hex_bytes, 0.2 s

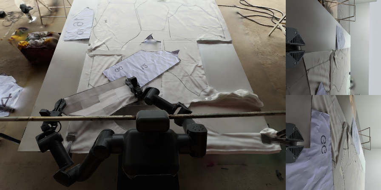R -137 1118 809, -48 40 78, 85 0 52, 9. L -609 1048 569, 1 24 97, 100 0 -1, 11. Camera 1166, 0 86 51, 100 0 0

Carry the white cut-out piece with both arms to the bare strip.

8037FC802800800800977800800800800800800FFF
